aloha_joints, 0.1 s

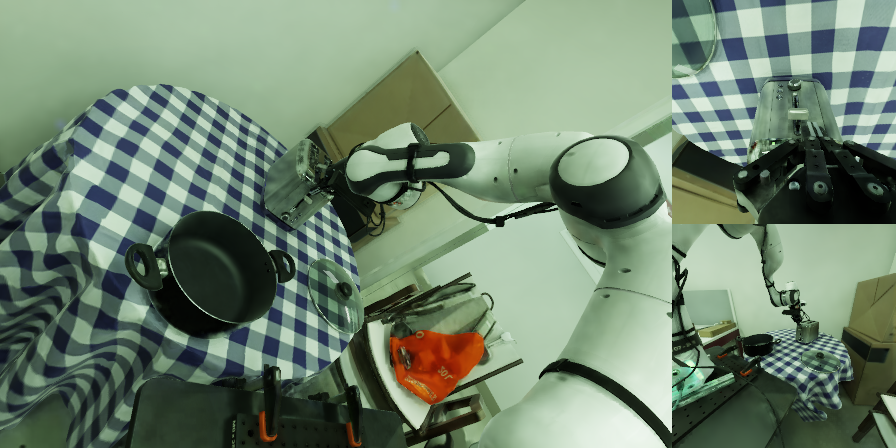R joints -10 41 4 -105 -17 165 21, 712 -60 176, 30 -5 -95, 20 98 2, 0. Camera 3 490 621, 63 -63 -45, -15 -67 73
[-0.180, 0.723, 0.078, -1.837, -0.305, 2.875, 0.364, 0.00]

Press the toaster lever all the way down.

[-0.171, 0.729, 0.052, -1.837, -0.315, 2.874, 0.382, 0.00]
